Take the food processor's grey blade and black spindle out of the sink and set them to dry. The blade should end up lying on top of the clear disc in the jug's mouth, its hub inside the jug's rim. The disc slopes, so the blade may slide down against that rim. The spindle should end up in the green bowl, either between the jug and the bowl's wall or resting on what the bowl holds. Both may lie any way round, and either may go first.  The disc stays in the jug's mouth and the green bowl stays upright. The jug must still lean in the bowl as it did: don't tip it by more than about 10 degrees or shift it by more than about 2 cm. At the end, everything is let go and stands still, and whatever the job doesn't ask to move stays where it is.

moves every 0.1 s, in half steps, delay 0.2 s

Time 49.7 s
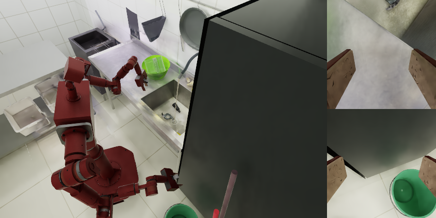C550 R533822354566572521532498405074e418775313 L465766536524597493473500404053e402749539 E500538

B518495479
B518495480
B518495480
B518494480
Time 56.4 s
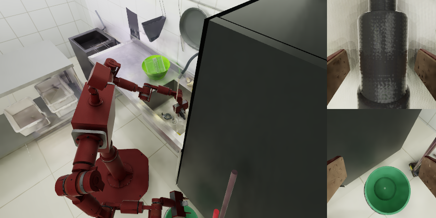C550 R545822313569572505509498400074e423775301 L547837518514599494410511457064e468744516 E500538

L500500500500500500486
L500500500500500500489
L500500500500500500489
L500500500500500498489
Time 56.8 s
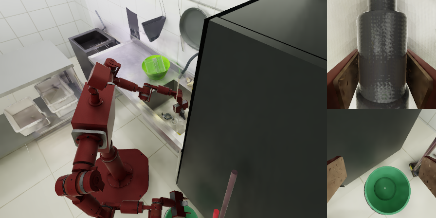C550 R545822313569572505509498400074e423775301 L547837518514599494410511457037e468744516 E500538

hold
hold
hold
hold
hold
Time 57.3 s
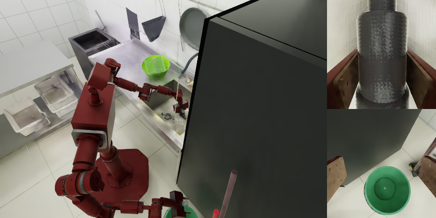C550 R545822313569572505509498400074e423775301 L548836517516599494410512457037e467744517 E500538

L494464508500502502490
L489426515
L482404535500508502490
L482388549502512500490
L481386555502514502490
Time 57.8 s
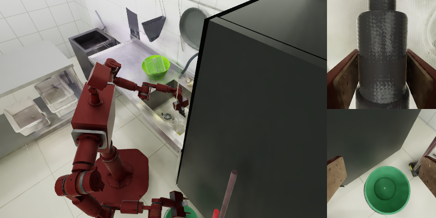C550 R544822313569572504509498400074e423775301 L546822521514599493409511460037e465745524 E500538

L483390559502516502490
L483390565502516502490
L483392565502518502490
L481392569502516502490
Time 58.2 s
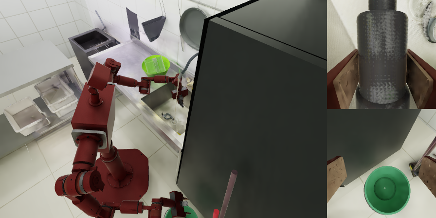C550 R544822313569572505509498400074e423775301 L542799533511599493404509472037e463740536 E500538

L481394569502516502490
L480396571502518502490
L478396573502518502490
L476396575502516502490
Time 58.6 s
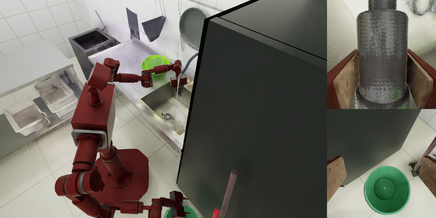C550 R544822313569572505509498400074e423775301 L537776548508599493401507486037e465729546 E500538

L474398575502516502490
L470400577502516502490
L466402576504516504490
L460406578504514504490
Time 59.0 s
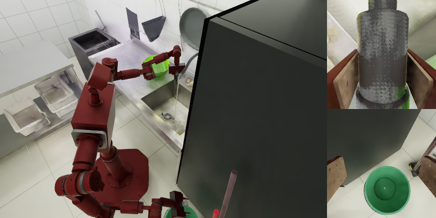C550 R544822313569572505509498400074e423775300 L532754564505600493400505500037e466714553 E500538

L456410580504512502490
L452426580504510502490
L448440578506508502490
L449476566506506502490
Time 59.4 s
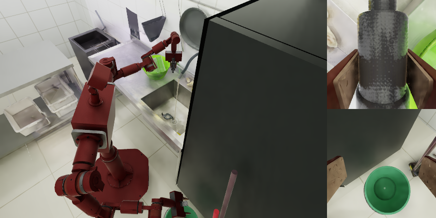C550 R544822313569572504509498400074e423775300 L522736581502600495401502511037e465701559 E500538

L453510556504504504490
L468536534
L481548517502498500490
L490544507
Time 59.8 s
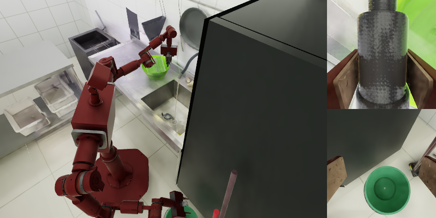C550 R544822313569572505509498400074e423775301 L513736593499600498401499515037e460699564 E500538

L496536504
L498518502
L498504500
hold
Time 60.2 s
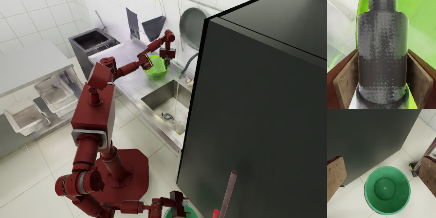C550 R545822313569572505509498400074e423775301 L511743594499600499401499514037e457705566 E500538

hold
hold
L500500502502500500514
L500500500500502500507
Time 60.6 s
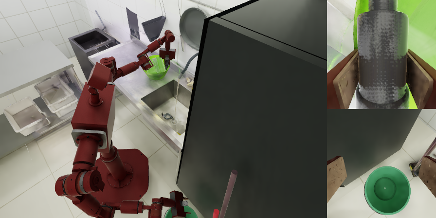C550 R545822313569572505509498400074e423775301 L511743594499600499401499514037e457705566 E500538

hold
hold
hold
hold
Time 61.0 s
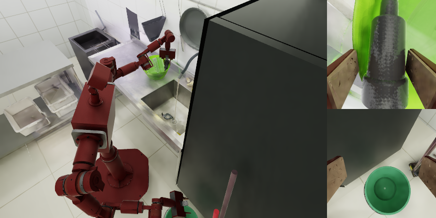C550 R545822313569572505509498400074e423775301 L511743594499600499401499514046e457704565 E500538

hold
L504476500
L508452500
L508446498
L508448498
L504470498
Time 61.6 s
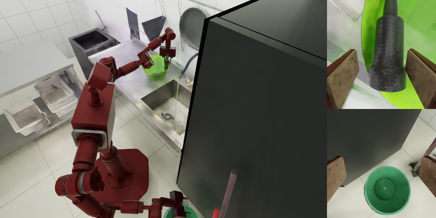C550 R545822313569572505509498400074e423775301 L512736594499600499401499514045e459700565 E500538

L502490500
L500500500
hold
hold
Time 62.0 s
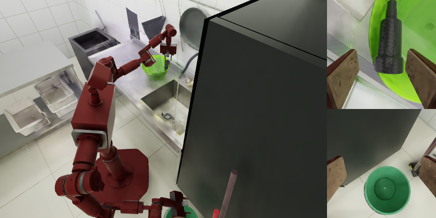C550 R545822313569572505509498400074e423775301 L513731594499600499401500514045e461696563 E500538

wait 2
L507482486500504500529
L511466473500510500529
L525490439500522498506
L537522408498532498500
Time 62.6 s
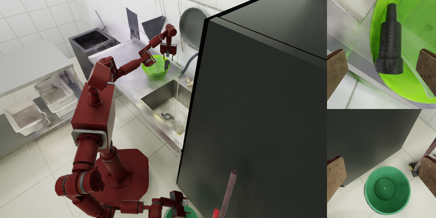C550 R545822313569572505509498400074e423775301 L515728589500600499402500520074e463698561 E500538

L533550400496534502500
L529566399496532504500
L523578405494530506500
L519582409494530508500
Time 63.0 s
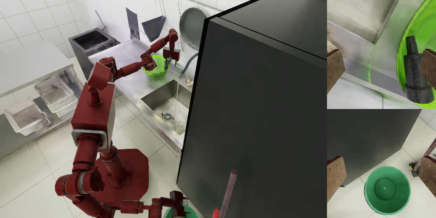C550 R545822313569572505509498400074e423775301 L521736571499600497409500541074e466704557 E500538

L514590413491528510500
L510594416491524510500
L504596420491522510500
L502598422490522509500
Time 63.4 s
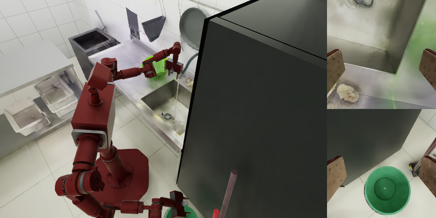C550 R545822313569572505509498400074e423775301 L525755552492599492419498559074e468716550 E500538

L500602426490520509500
L498602428492520510500
L491606431492518510500
L489606435490514509500
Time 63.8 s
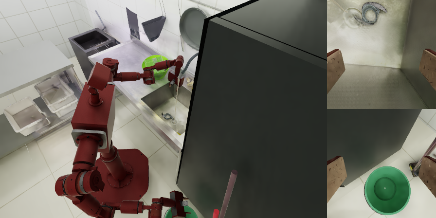C550 R545822313569572505509498400074e423775301 L525776536483598487430498571074e469726542 E500538

L487608441492512510500
L487610445492512508500
L480610451494510506500
L476610457496506506500
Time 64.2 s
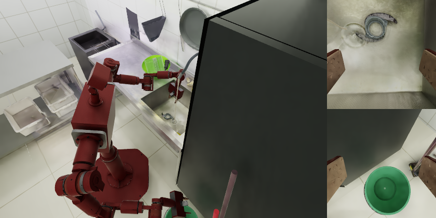C550 R545822313569572505509498400074e423775301 L523800523476595482438499578074e469734533 E500538

L478592469496504504500
L481572479
L491536490
L496508498
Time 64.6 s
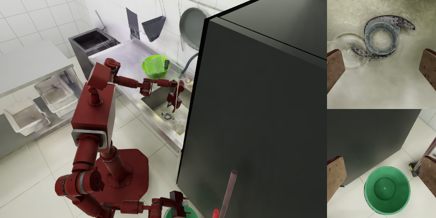C550 R545822313569572505509498400074e423775301 L518820515473594480440500580074e468740526 E500538

hold
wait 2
L492530492
L483560485500504500500
L481562485
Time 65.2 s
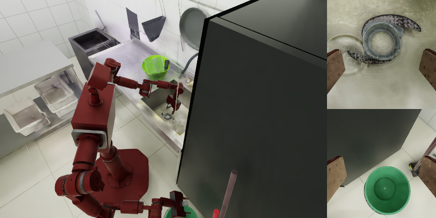C550 R545822313569572505509498400074e423775301 L518823515473594480440500580074e467742524 E500538

L483556487
L486542491
L490532494
L496516496
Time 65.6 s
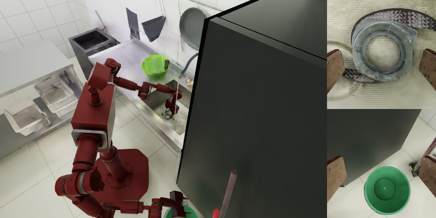C550 R545822313569572505509498400074e423775301 L514835512472594481442500581074e466745521 E500538

hold
hold
hold
L500500500500500500474
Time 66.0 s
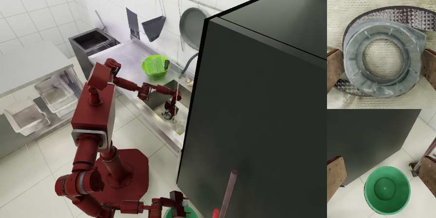C550 R545822313569572505509498400074e423775301 L513837511472594481442500581074e466745520 E500538

L500500500500500500474
L500500500500500500491
L500500500500500500491
L500500500500500500491
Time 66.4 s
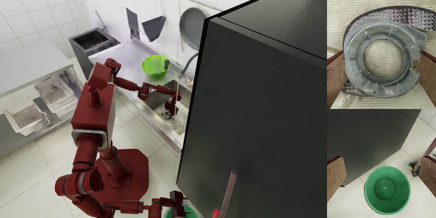C550 R545822313569572505509498400074e423775301 L513837511472594481442500581059e466745521 E500538

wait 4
L508464508500498498490
L515428517500496498490
L511402525498490496490
L509386528498482494490
L500386534498478492490
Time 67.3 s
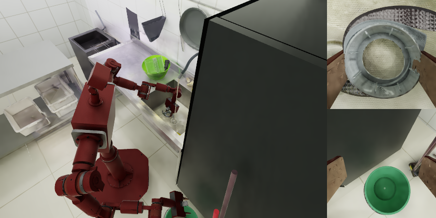C550 R544822313569572504509498400074e423775301 L516824514475595480439501579059e463745527 E500538

L496384534496474492490
L490386536496470492490
L488386535496470490490
L484384535492468490490
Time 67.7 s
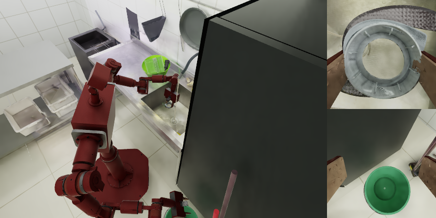C550 R544822313569572504509498400074e423775301 L516798521486595474424507565059e457745540 E500538

L482384537490464490490
L478386539490462490490
L476390539490462492490
L472388541487462489490
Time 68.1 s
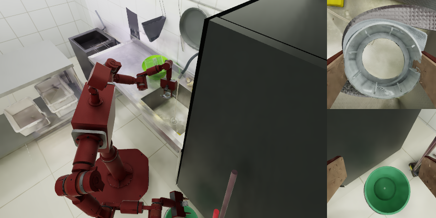C550 R545822313569572504509498400074e423775301 L511773529501594466410516540059e451743549 E500538

L470388541485460489490
L466390544484458491490
L462392546483458489490
L456398548479458489490
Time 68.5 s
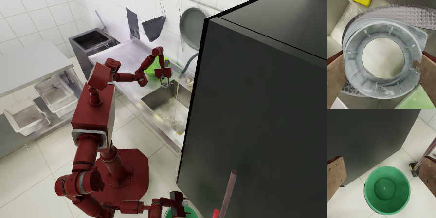C550 R545822313569572505509498400074e423775300 L505749538519589459403524508059e447739557 E500538

L450402550477458489490e453470558
L443410557475458489490e431472565
L435416563474458491490
L431430571472456493490
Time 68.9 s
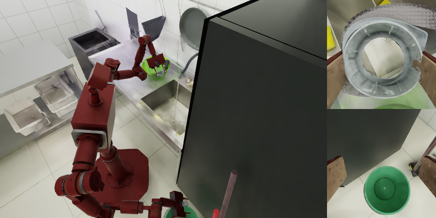C550 R544822313569572504509498400074e423775300 L494727549541579454409530471059e439735566 E500538

L426442577468456492490e408492542
L424462584466458496490e398498535
L424480593466460500490
L435498601466462508490
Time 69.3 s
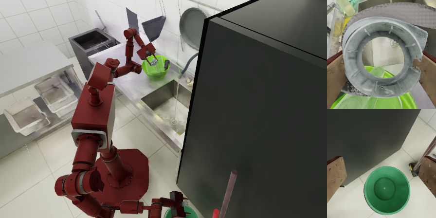C550 R545822313569572505509498400074e423775300 L476714568562564454428521433059e422732575 E500538

L447512605463466514490
L462526608463470522490e435468523
L478536611463472528490e435450527
L497546600466474530490
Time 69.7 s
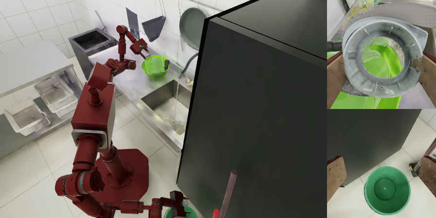C550 R545822313569572505509498400074e423775301 L467716588566559453444495417059e410728579 E500538

L514552587471478529490
L529552562479484523490
L540552536485488519490
L543544516489494511490
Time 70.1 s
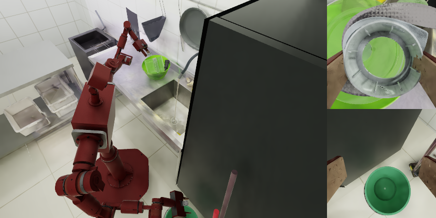C550 R545822313569572505509498400074e423775301 L468728606560562450463466413059e405717583 E500538

L544534502494498506490
L534526496
L524520493
L512510495
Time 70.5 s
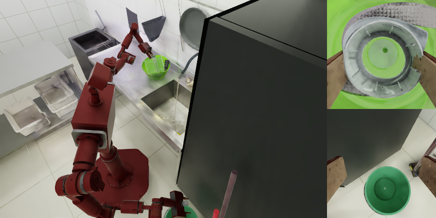C550 R545822313569572505509498400074e423775301 L477736608558563448468460414059e411715583 E500538

L502502498
hold
hold
L500500500500500500517
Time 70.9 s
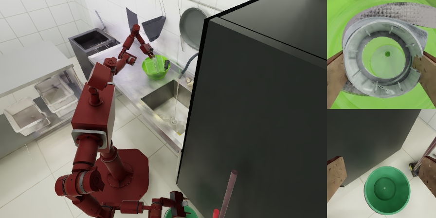C550 R545822313569572505509498400074e423775300 L479737607558563448468460414059e413716583 E500538

L500500500500498500517
L500500500500500500505
hold
hold
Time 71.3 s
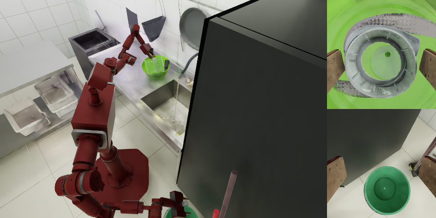C550 R545822313569572505509498400074e423775300 L479737607558563448468460414075e412716583 E500538

hold
L481478515
L460456530502502502500
L453444520
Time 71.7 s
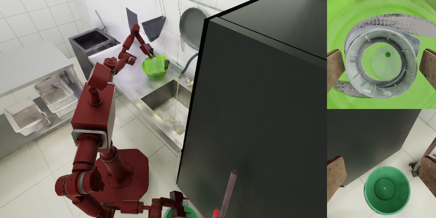C550 R545822313569572505509498400074e423775300 L478736608558563448468459415075e413714583 E500538

L450442506
L461462484
L472478467
L481496479
